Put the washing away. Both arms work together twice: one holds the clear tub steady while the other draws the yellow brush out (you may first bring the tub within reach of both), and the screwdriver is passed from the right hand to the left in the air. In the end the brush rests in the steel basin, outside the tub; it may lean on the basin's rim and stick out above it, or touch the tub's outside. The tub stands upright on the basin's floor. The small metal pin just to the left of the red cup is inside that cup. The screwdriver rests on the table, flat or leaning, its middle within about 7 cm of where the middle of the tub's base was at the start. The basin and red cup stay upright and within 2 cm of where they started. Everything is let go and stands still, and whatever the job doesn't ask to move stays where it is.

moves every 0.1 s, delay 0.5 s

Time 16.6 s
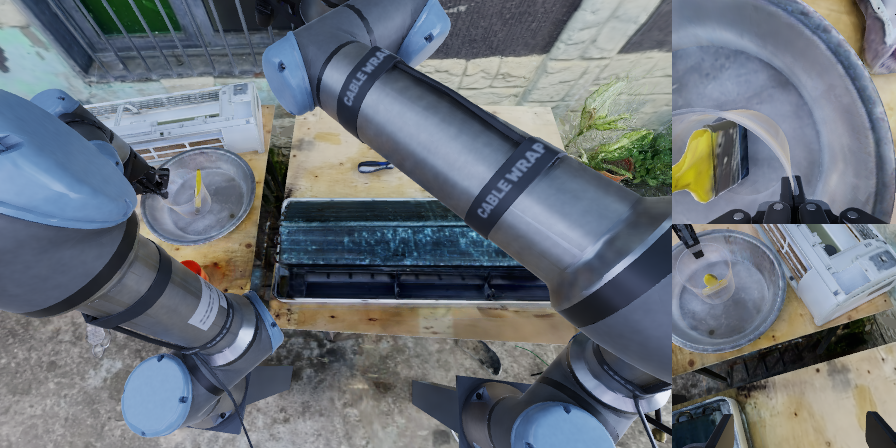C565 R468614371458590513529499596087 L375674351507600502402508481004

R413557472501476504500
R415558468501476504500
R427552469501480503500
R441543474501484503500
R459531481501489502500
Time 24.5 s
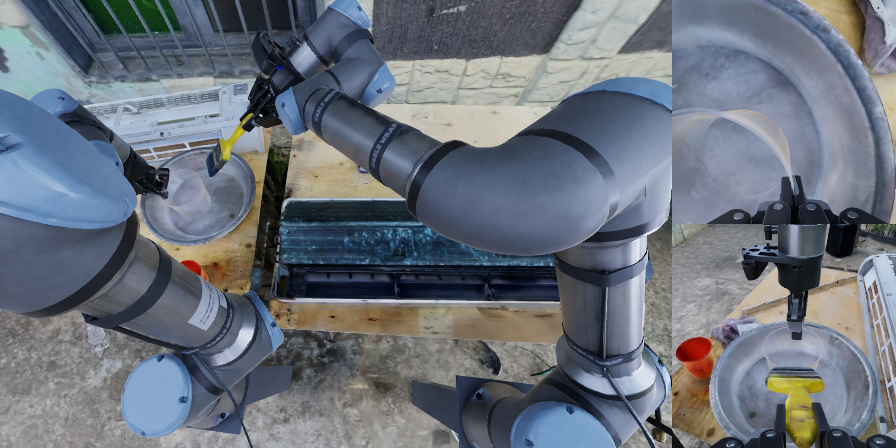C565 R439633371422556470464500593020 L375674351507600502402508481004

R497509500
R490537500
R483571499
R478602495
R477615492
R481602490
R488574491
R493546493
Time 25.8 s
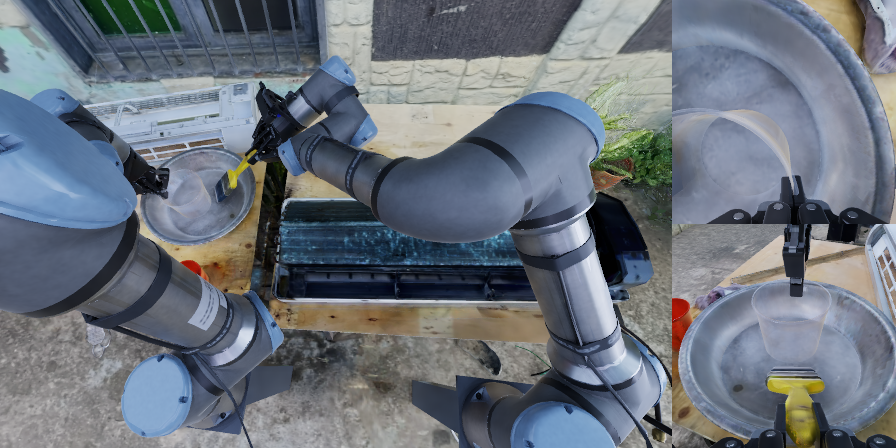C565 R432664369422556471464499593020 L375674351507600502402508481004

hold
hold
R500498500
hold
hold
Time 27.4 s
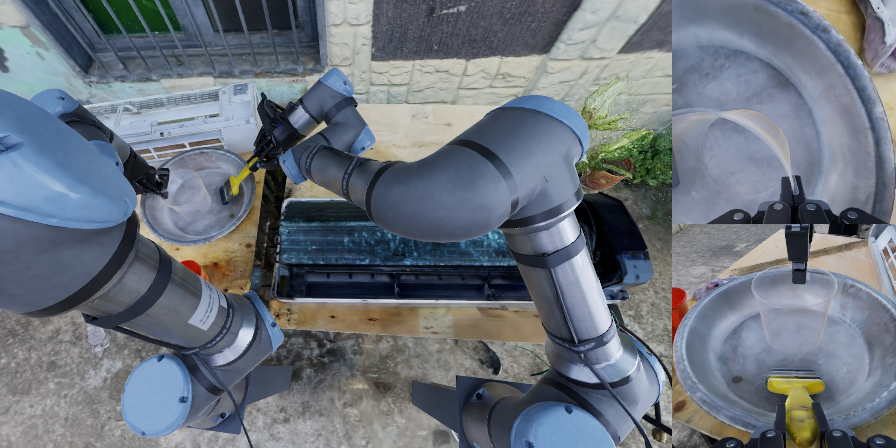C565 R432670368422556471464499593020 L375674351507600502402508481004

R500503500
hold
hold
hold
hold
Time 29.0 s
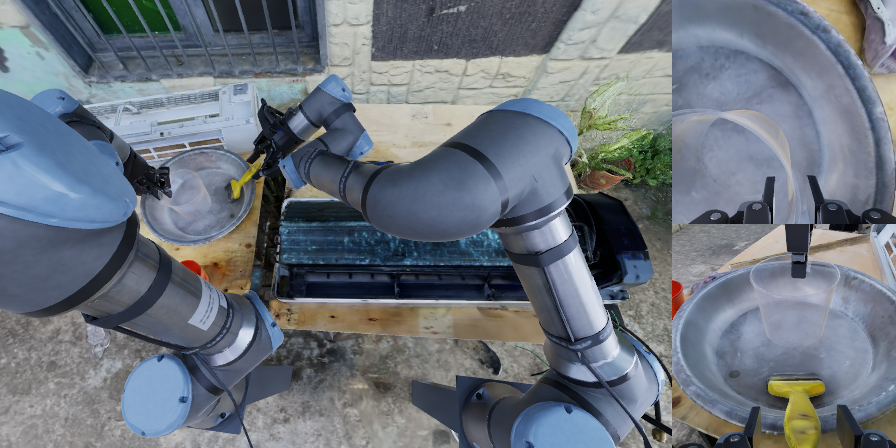C565 R431673368423556470464500593060 L375674350507600502402508481024

R507478503 L498477500
R507480503 L498479500
R505484502 L498484500
R503489502 L498489500
R502492501 L499493500
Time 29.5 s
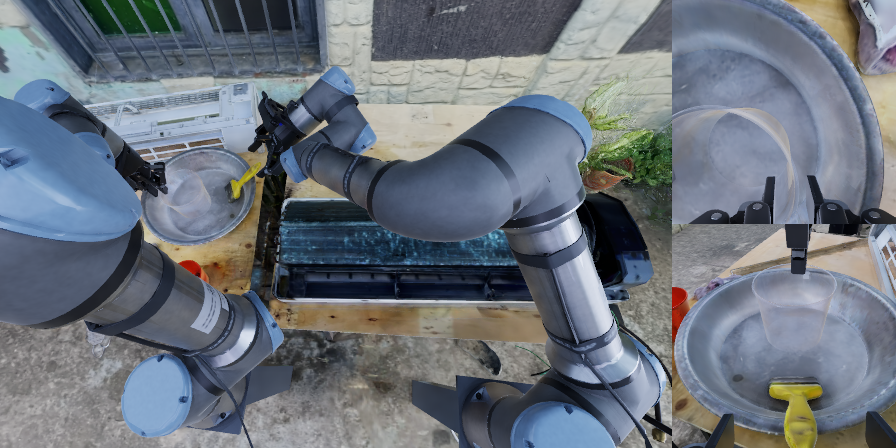C565 R433669369423556470464500593087 L375669350507600502402508481024

R501495501 L499496500
R500496501 L499498500
R500497501
R500497501
R500498501
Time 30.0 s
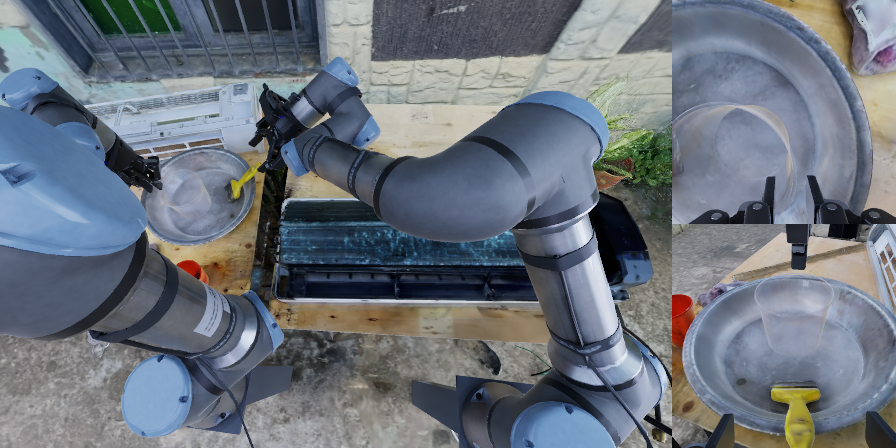C565 R435664369423556470464500593087 L375664350507600502402508481024

hold
hold
hold
hold
hold
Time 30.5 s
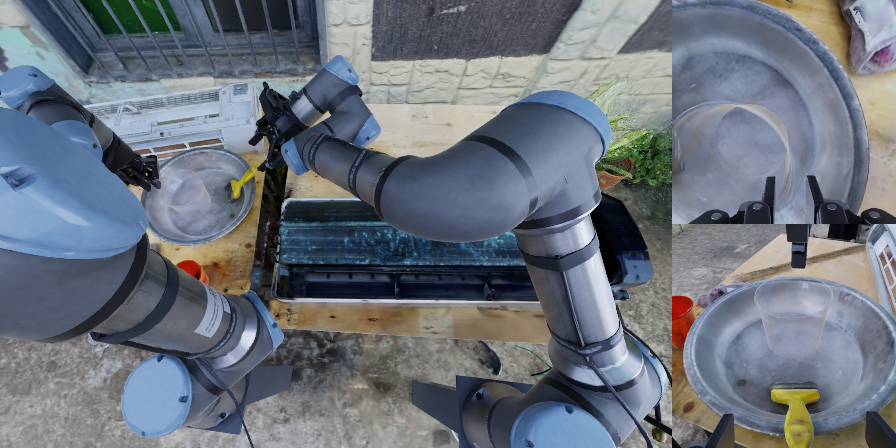C565 R435663370423556470464500593087 L374663350507600502402508481024

L499503495499497498500
L494508483496488494500
L488515465491475488500
L483522445486460480500
L482525428480446474500
L484524416475434468500
L490519410471427464500
L496511412469423462500
L501503419469425461500
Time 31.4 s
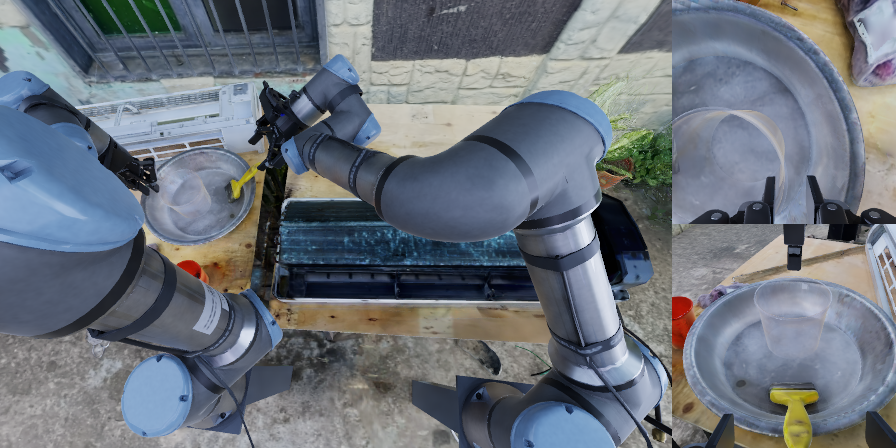C565 R435663370423556470464500593087 L372665345513599499406512468024

L505496432470431463500
L506491446474442467500
L506490462480456474500
L504492477487472483500
L503495487492484490500
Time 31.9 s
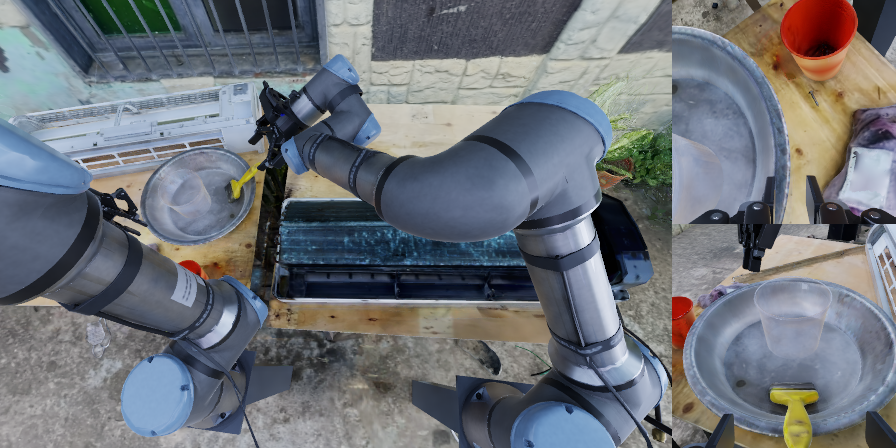C565 R435663370423556470464500593087 L368672319549587496458519411024

L502497494496492495500
L501498497498496497500
hold
hold
hold
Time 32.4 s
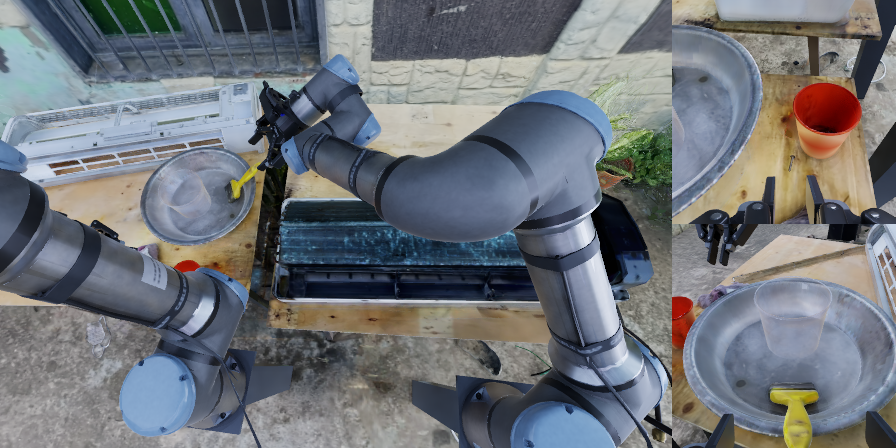C565 R435663370423556470464500593087 L370670306571570509510503401024

hold
hold
hold
L503509502
L512532504
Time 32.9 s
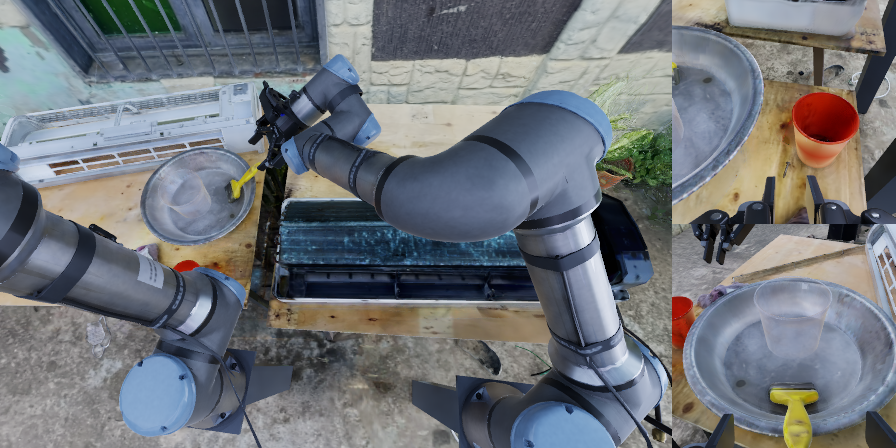C565 R435663370423556470464500593087 L370669305572569510513500401024

L526559507
L542580508
L551586507
L549574504
L537552502
L525531500
L514517500
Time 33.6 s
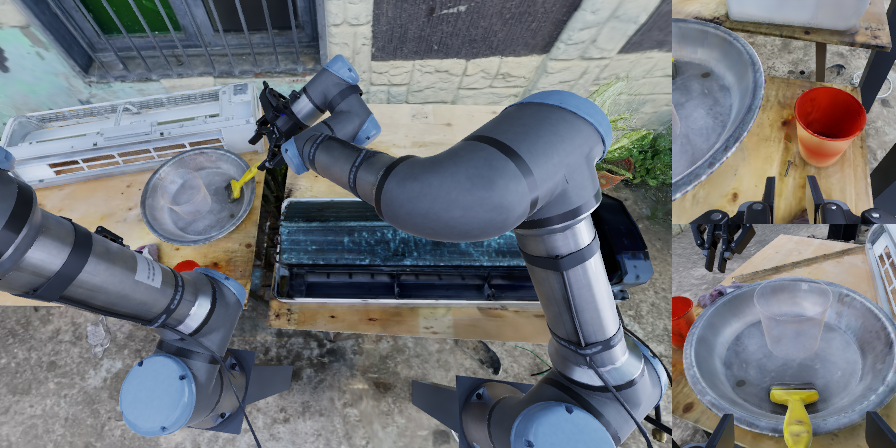C565 R435663370423556470464500593087 L372676306572569510513500401024

L508508500
L504504500
L503502500
L502501500
hold
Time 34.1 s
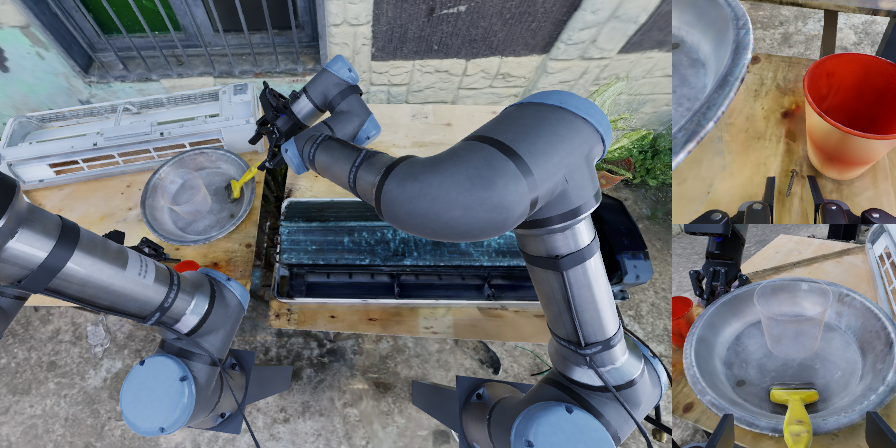C565 R435663370423556470464500593087 L384696308572569510513500401024

hold
hold
hold
hold
L500500500500501500490
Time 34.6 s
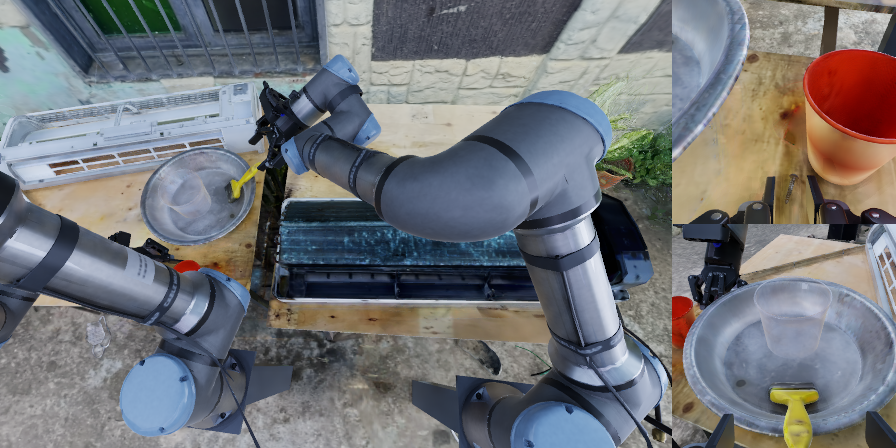C565 R435663370423556470464500593087 L386697308572569510513500401024

L501501500500501500490
L502502500500501500490
L502503500
L502503500
L502504500
L503504500
L503504500
L503503500
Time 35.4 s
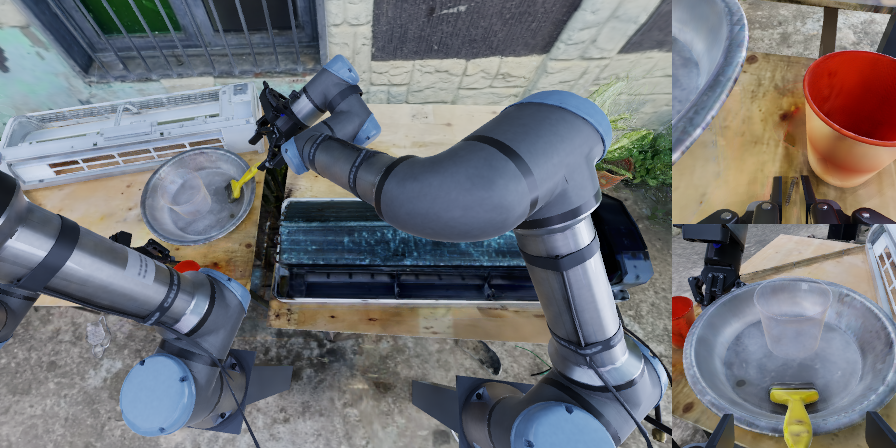C565 R435663370423556470464500593087 L386697308572568510513500401014

L503503500
L504503501
L504503501
L503503501
L502503500
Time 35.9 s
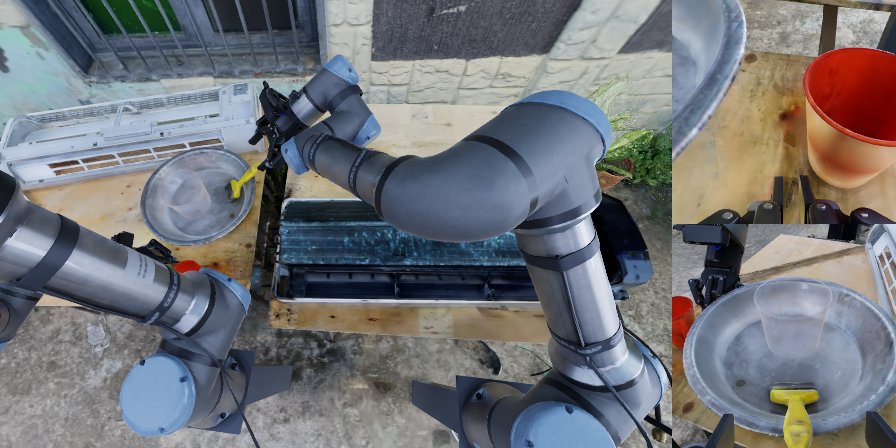C565 R435663370423556470464500593087 L387698308572569509512500401014

L502502500
hold
hold
L501501500500500500486
L500501500500500500486
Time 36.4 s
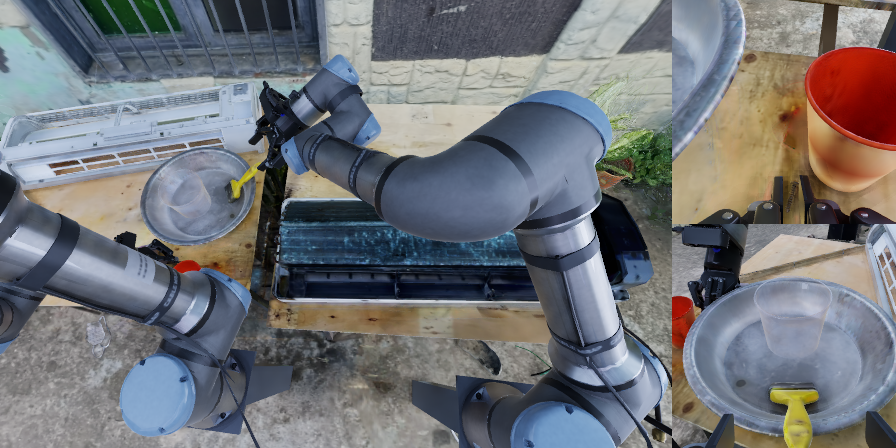C565 R435663370423556470464500593087 L388698308572569509512500401014

L500500500500500500486
hold
hold
hold
hold
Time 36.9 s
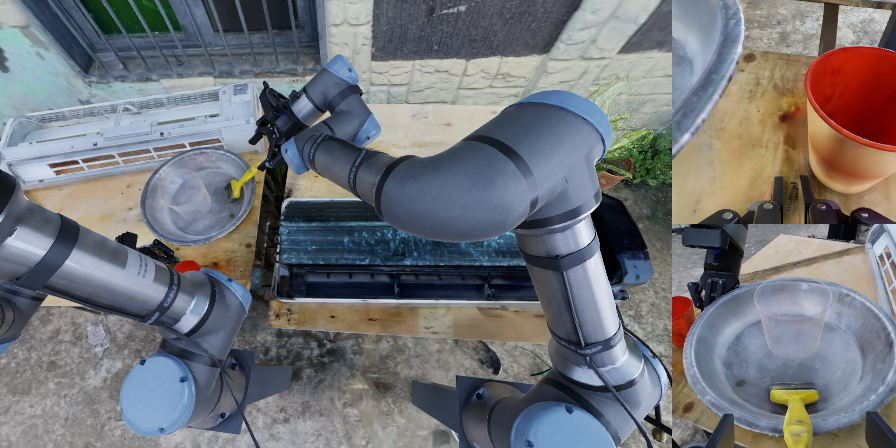C565 R435663370423556470464500593087 L388699308572569509512500401014

hold
L498496499500500502497
L494486497500501506497
L488472493499501511497
L484457488498501517497
L481445483498501522497
L482438480497500525497
L485438478497499526497
L489444478497499524497
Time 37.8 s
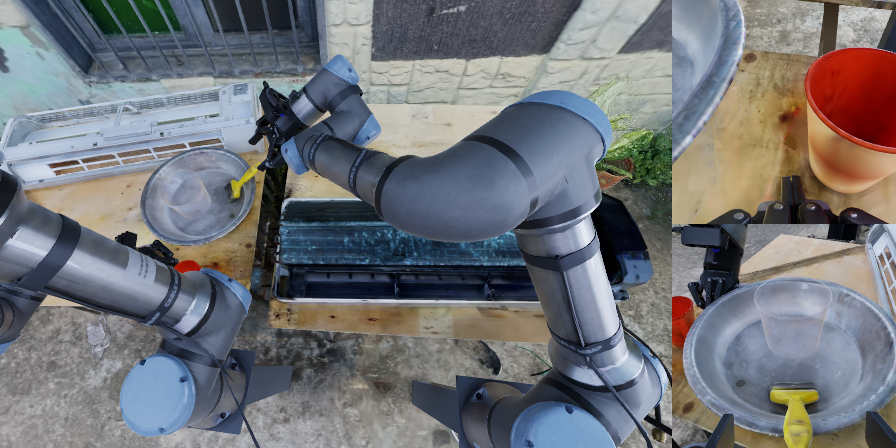C565 R435663370423556470464500593087 L387697308570570509512501401003

L493456482498499519497
L496471487498499513497
L498483492499499508497
L499491496499500504497
L499496498
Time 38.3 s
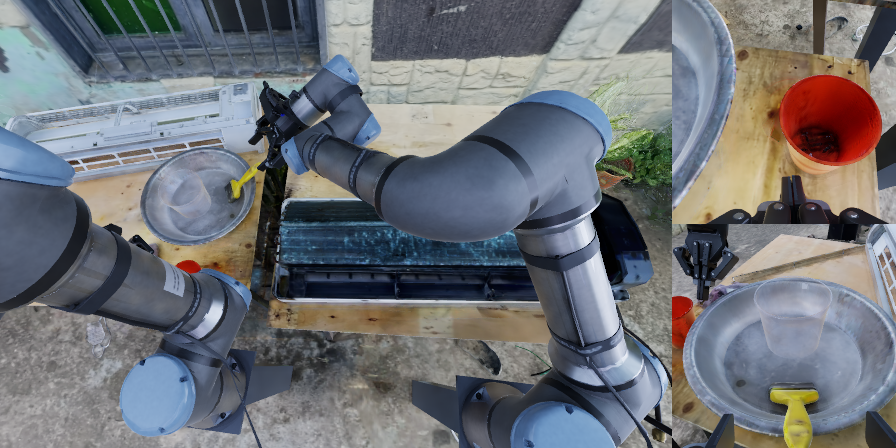C565 R435663370423556470464500593087 L382680303552585507511501401003

L499498499
hold
hold
hold
hold
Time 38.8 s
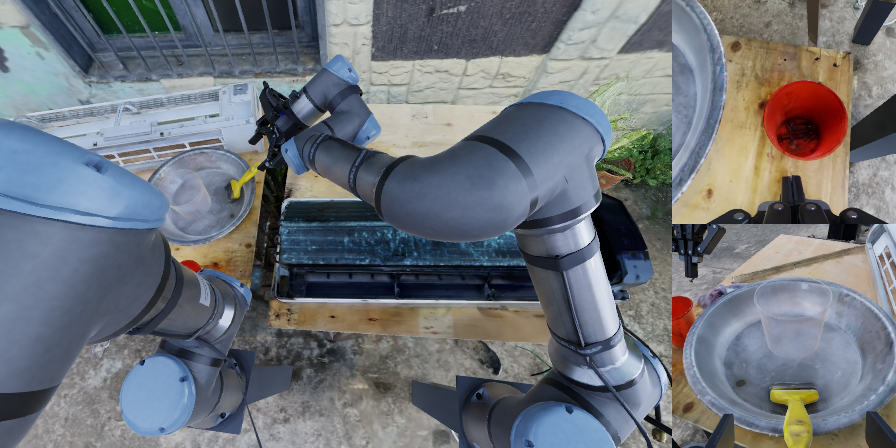C565 R435663370423556470464500593087 L381673300543590506512501401003

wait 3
L506502500499500504497
L519505499496501513497
L535507497493502526497
L546509495493501537497
L548508494496500542497
L540506495499499537497
L527504496502498527497
L516502497502499516497
L508501498502499509497
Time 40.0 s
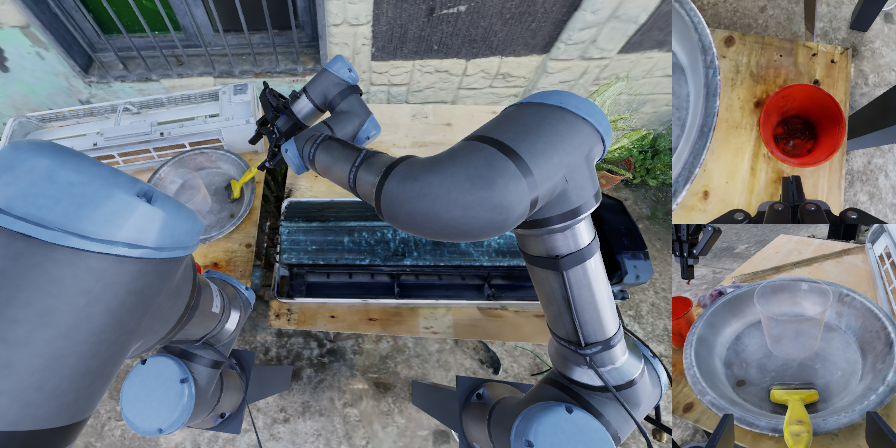C565 R435663370423556470464500593087 L386674299530596501510498401003

L504501499501499504497
L502501499
hold
hold
hold
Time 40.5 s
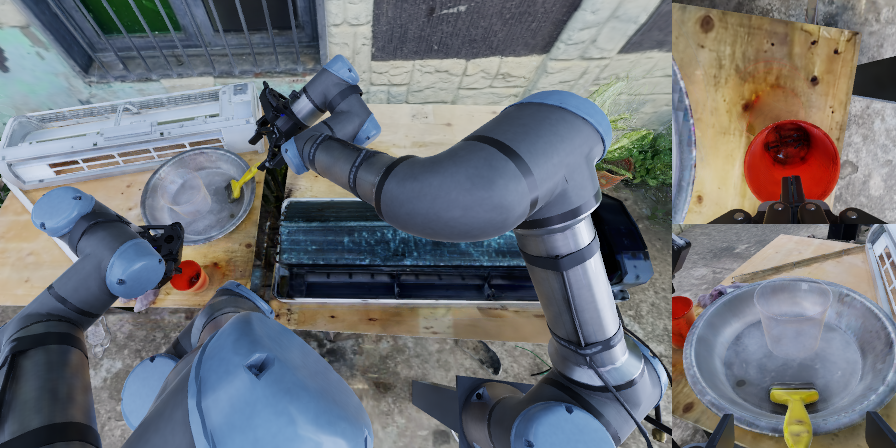C565 R435663370423556470464500593087 L395675298499600500512500401003

hold
hold
hold
L499509501
L499529502
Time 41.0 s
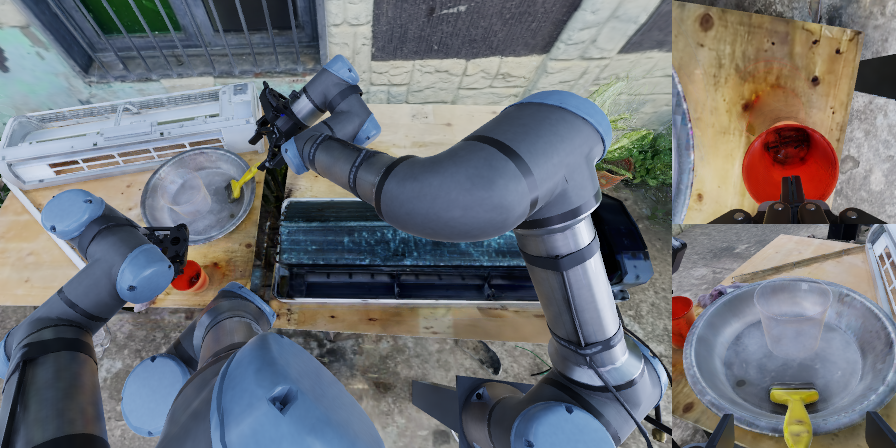C565 R435663370423556470464500593087 L396675298497600501512501401003

L500548501
L502552499
L503542498
L503527498
L503515499
L502507499
L501503500
hold
